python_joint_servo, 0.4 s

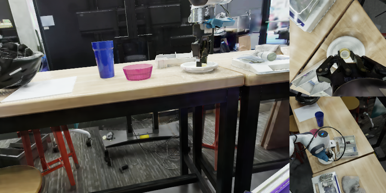R joints -8 -6 2 -134 1 129 -24, 494 -46 26, 1 0 -100, -31 95 0, 45. Camera -78 578 173, 82 -48 -32, -53 -85 -8
arm.servo_j([-0.140, -0.101, 0.043, -2.336, 0.012, 2.253, -0.415])
arm.gripper.move(0.045)

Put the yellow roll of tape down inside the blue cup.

arm.servo_j([-0.124, -0.142, 0.071, -2.216, 0.021, 2.103, -0.330])
arm.gripper.move(0.005)
